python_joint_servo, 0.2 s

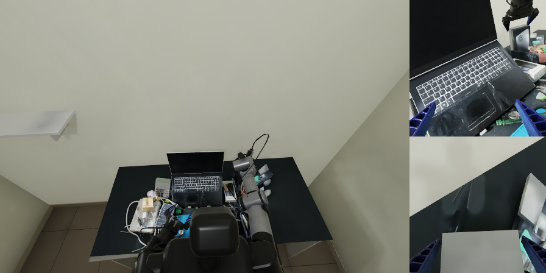R joints -77 -24 10 -22 -8 57 -49, 658 -348 160, 55 -33 -77, -52 -85 0, 103. L joints 26 42 -22 -131 55 -5 138, 331 130 209, 86 -51 -9, -51 -83 -23, 103. Camera -97 1 1313, 68 -2 -73, -5 -100 -2
right.servo_j([-1.338, -0.421, 0.175, -0.377, -0.144, 1.001, -0.859])
right.gripper.move(0.103)
left.servo_j([0.460, 0.724, -0.379, -2.284, 0.963, -0.081, 2.414])
left.gripper.move(0.103)

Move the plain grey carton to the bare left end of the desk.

right.servo_j([-1.393, -0.407, 0.174, -0.238, -0.147, 0.915, -0.872])
